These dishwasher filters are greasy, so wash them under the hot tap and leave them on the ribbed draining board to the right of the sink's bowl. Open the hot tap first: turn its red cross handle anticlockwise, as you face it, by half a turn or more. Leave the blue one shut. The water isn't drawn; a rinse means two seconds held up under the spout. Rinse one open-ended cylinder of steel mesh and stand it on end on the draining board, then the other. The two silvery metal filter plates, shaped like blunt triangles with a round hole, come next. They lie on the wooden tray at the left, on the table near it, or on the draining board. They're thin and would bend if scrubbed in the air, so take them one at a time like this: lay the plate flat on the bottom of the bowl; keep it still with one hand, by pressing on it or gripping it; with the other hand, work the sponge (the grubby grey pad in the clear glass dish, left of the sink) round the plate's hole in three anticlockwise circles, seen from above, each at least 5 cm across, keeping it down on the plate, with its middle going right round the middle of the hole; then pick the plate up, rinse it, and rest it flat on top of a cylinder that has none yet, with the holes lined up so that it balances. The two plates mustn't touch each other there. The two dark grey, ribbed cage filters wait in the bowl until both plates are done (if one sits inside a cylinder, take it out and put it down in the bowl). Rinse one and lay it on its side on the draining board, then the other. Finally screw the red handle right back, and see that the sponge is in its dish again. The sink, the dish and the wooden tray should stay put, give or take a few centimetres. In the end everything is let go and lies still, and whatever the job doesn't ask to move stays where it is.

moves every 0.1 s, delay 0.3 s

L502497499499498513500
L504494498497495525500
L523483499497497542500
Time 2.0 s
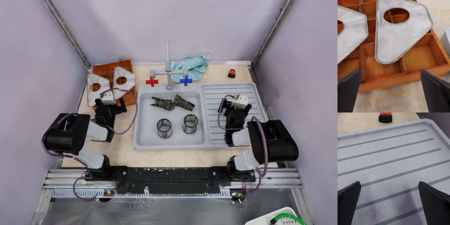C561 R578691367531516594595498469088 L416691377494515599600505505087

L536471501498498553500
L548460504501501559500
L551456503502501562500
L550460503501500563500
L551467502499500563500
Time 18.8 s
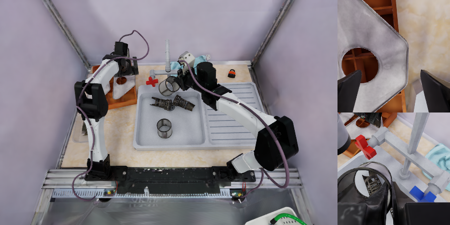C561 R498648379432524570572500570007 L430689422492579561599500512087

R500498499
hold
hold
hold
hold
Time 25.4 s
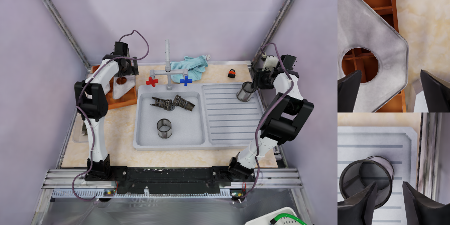C561 R608677388497576565600502502040 L430689422492579561599500512087

R412501461499481499500
R413506461498483500500
R416503464500485500500
R417499468502486501500
R418498470504488502500
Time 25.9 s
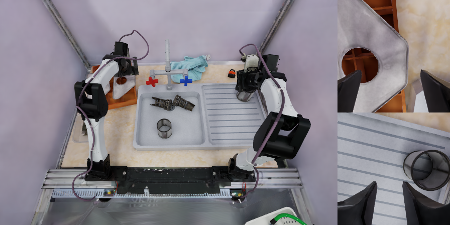C561 R576673376483576563596499528040 L430689422492579561599500512087

R419498471504489503500
R418499471504490503500
R418499473504491504500
R417499473504491504500
R417499473503492505500
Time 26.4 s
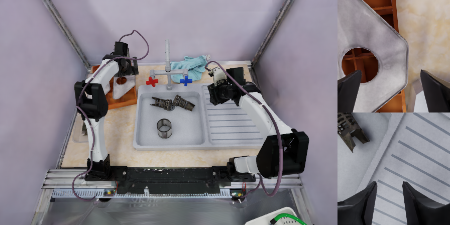C561 R542676363468576556586498551040 L430689422492579561599500512087

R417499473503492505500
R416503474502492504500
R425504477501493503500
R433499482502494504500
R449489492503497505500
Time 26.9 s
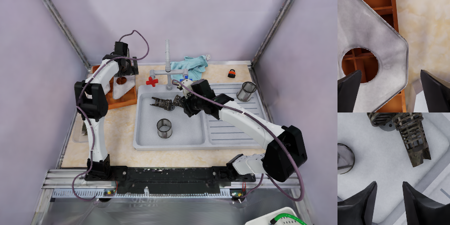C561 R508680350455575548572499569040 L430689422492579561599500512087

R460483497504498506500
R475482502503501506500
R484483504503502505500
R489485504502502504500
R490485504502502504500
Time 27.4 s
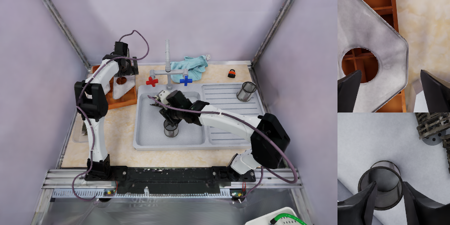C561 R491684343451576543565499576040 L430689422492579561599500512087

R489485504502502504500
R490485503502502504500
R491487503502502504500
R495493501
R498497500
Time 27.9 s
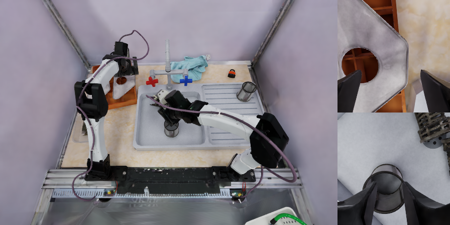C561 R489682344450575544566499575040 L430689422492579561599500512087

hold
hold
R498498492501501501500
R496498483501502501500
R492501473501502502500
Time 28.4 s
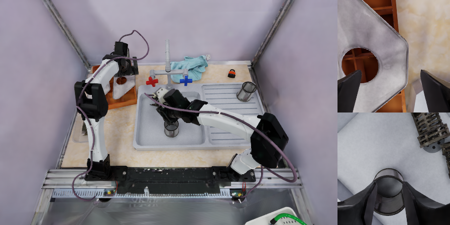C561 R488681344450574545567500574040 L430689422492579561599500512087

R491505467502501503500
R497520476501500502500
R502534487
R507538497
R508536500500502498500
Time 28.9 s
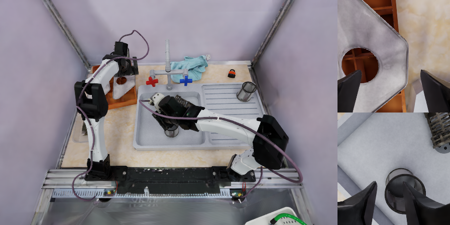C561 R482681335447571546565500576040 L430689422492579561599500512087

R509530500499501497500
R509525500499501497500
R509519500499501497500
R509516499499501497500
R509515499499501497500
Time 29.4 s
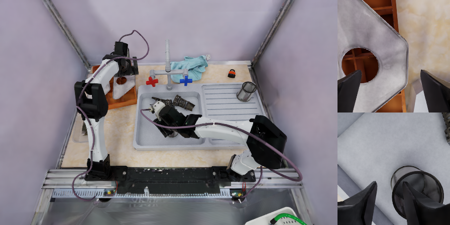C561 R483690333447571546566501575040 L430689422492579561599500512087

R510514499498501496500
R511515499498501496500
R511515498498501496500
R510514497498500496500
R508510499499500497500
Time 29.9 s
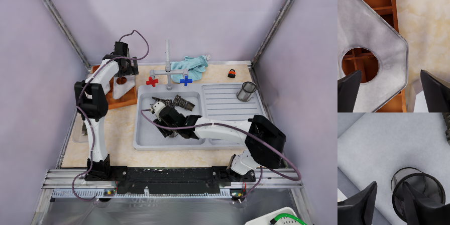C561 R482690334447571546566501575040 L430689422492579561599500512087

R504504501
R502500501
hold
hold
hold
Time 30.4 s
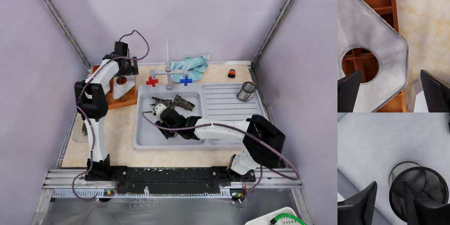C561 R485694333449573545566500575040 L430689422492579561599500512087

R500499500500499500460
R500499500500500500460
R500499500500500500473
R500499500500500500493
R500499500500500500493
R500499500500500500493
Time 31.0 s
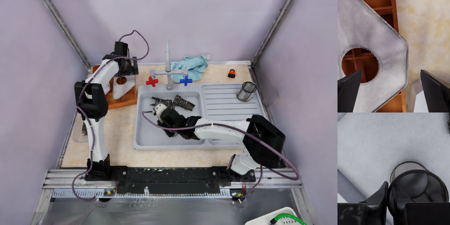C561 R485694333449573545566500575008 L430689422492579561599500512087

R504492497499500498493
R509485495498499495493
R507461498499499497493
R502436503501499500493
R491415518508499510493
R485408528514499517493
R489415542519499523493
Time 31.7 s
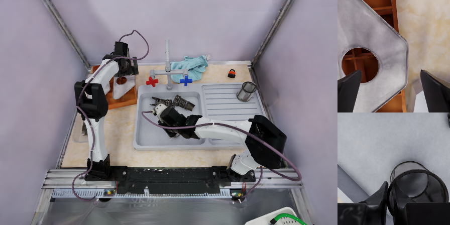C561 R487689332452576543566499575008 L430689422492579561599500512087

R489420553524499527493
R490421560526499529493
R490418562529499531493
R491429551525498527493
R493440541522498523493
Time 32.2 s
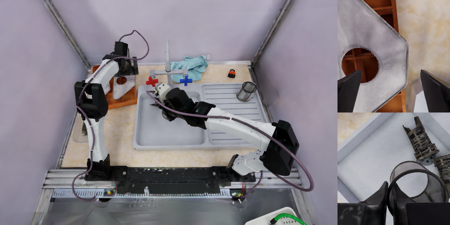C561 R485662349440553560570499571008 L430689422492579561599500512087

R493458526516498516493
R494474517511498511493
R493486509506497506493
R494493504504497504493
R494495502503497502493
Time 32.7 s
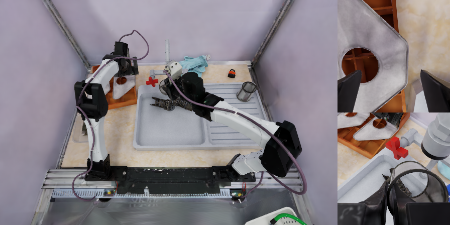C561 R486645365433524571573500569008 L430689422492579561599500512087

R494494500503497502493
R494494500503498502493
R495494500503498502493
R495495501502498502493
R496497500
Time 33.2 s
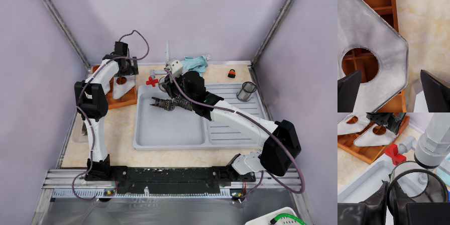C561 R486645367432522570572500569008 L430689422492579561599500512087

R497499500
hold
hold
hold
hold
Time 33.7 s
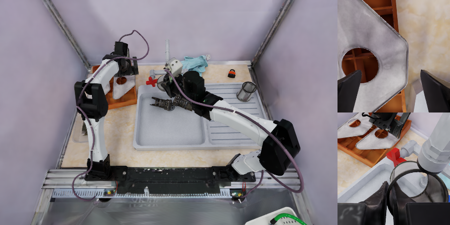C561 R484644367431519569571500571008 L430689422492579561599500512087

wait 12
R509515491491501497493
R518531482482502495493
R539548472471504491493
R558557465464506488493
R576552472465508485493
R584545481468509483493
R585536499474509482493
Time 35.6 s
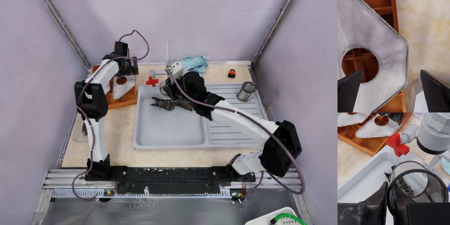C561 R492652363434535567573507568008 L430689422492579561599500512087

R582526514480509482493
R573516532488508484493
R566517545492507485493
R556530547494506487493
R548538548496505488493
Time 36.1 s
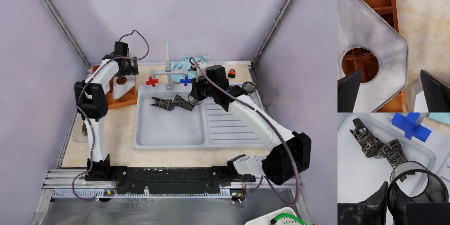C561 R525660369456562565586509549008 L430689422492579561599500512087

R532543533498502492493
R520540526500501495493
R510531515502500497493
R505529505501500499493
R503527498499500499493
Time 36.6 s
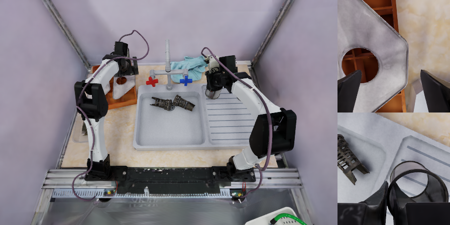C561 R544675385471572563592501540008 L430689422492579561599500512087

R503523495497500499493
R503516496
R503512497
R503511496
R503511496
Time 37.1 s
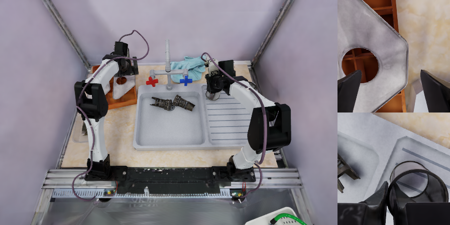C561 R544681386472572563591500540008 L430689422492579561599500512087

R502511495
R502511495
R502510495
R502507497
R501503499
hold
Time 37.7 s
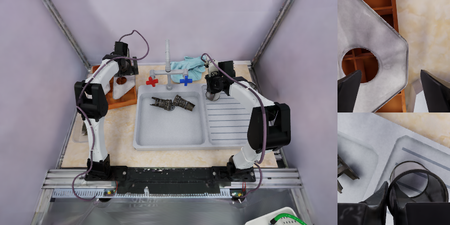C561 R545683386472573562591500540008 L430689422492579561599500512087

hold
hold
R500499500501500500521 L502507503501501500486
R500500500500500500521 L504514507503502500486
R500500500500500500519 L504522506502502500490
L502531503
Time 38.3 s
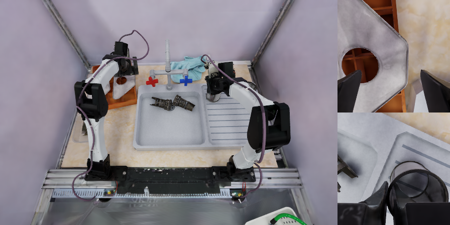C561 R545684385472573562592500540009 L430688422492579561599500512083

R501491494498500500500 L502529501
R501484489495500499500 L502528500499502500500
R502465486496499499500 L501523500
R501444485499499500500 L501520500498502501500
R502442480503497501500 L501519499498502501500
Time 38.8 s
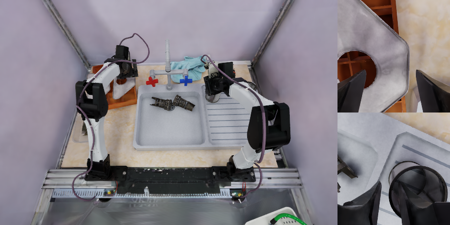C561 R545685384473574561591501540028 L430694422493578562599500512073

R502450472505497501500 L502518498497502501500
R505475448503495501500 L501518498497501500500
R507498429500493501500 L501518498497501500500
R508516412497492501500 L501518498497501500500
R509516410497492501500 L501518498497501500500
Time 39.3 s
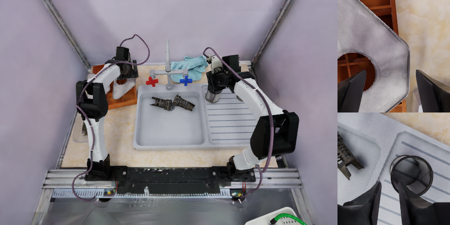C561 R546669379472571564591498542028 L430695423493577563599500512073

R506510425498493502500 L501517498497501500500
R505508438498494502500 L501517497497501501500
R502507457498496502500 L501514498497501501500
R501509468497497501500 L500510498
R499508479496497501500 L501503500
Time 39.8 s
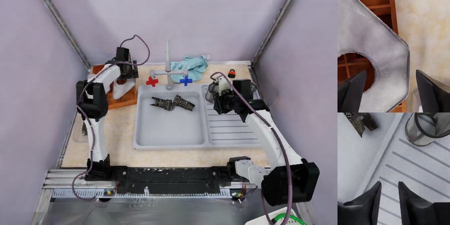C561 R550673350468570563588498547028 L430697423493578563599500511073

R498506486496498501500 L501498500
R498504491496498501500 L501496501
R497504491496499502500 L501496501
R497504492497499502500 L501496501
R497504492497499502500 L501496501
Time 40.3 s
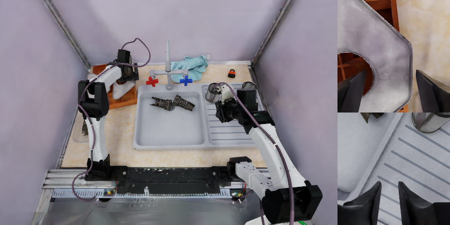C561 R551674344467570563587498549028 L430700422493579561599501511073

R498503493497499501500 L501496500
R498501495 L501496501
R499500497 L501496501
L501496501
R499498500 L500497500
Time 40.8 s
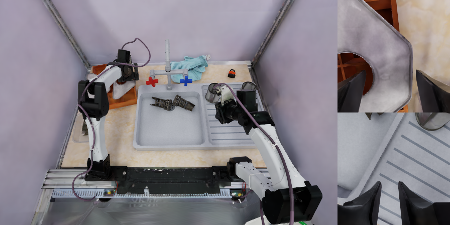C561 R550675342466572560587500550028 L430700422493579561599501511073

R500498501
R500498501
R500498502
R500499501
R500499501
